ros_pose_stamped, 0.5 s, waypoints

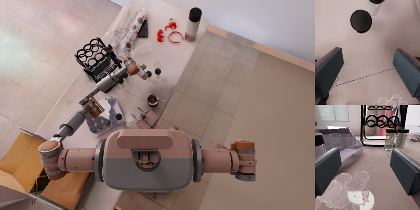R 352 124 81, 63 78 -5, 78 -63 0, 60. L 590 76 179, 20 -21 -96, -70 -72 1, 61. Camera -43 -42 1355, 33 1 -94, 1 -100 -1
right_pose: {position: {x: 0.3518, y: 0.1245, z: 0.0814}, orientation: {x: -0.653, y: -0.312, z: -0.624, w: 0.295}}
right_gripper: {position: 0.0604}
left_pose: {position: {x: 0.5898, y: 0.0765, z: 0.1788}, orientation: {x: 0.917, y: -0.371, z: 0.134, w: 0.059}}
left_gripper: {position: 0.0607}

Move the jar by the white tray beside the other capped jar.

right_pose: {position: {x: 0.3517, y: 0.1246, z: 0.0815}, orientation: {x: -0.652, y: -0.313, z: -0.624, w: 0.295}}
right_gripper: {position: 0.0596}
left_pose: {position: {x: 0.5825, y: 0.0815, z: 0.1831}, orientation: {x: 0.916, y: -0.373, z: 0.133, w: 0.059}}
left_gripper: {position: 0.0606}
